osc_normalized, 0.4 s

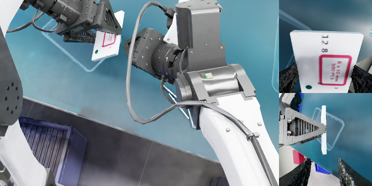R 330 95 161, 29 69 -66, 10 -71 -70, 41. L 371 182 98, 11 -64 -76, 20 -74 64, 75. Camera 97 7 699, 27 10 -96, 33 -94 0

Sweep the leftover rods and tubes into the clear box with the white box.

[0.000, 0.000, 0.000, 0.000, 0.000, 0.000, 0.16, 0.004, 0.006, -0.010, 0.003, 0.005, -0.001, -0.38]
